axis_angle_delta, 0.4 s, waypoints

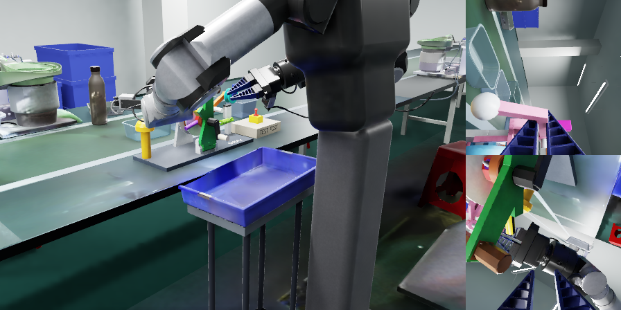R 310 60 212, 50 78 -38, -83 32 -45, 24. L 514 193 214, 88 -48 -1, 0 0 100, 10. Camera -569 1004 473, 64 -69 -33, -73 -68 1

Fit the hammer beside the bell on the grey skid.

right position: 0.0 0.0 0.0
left position: -0.1 0.0 -0.3; rotation: -0.87 0.49 -0.04 0.1; gripper: 0.0
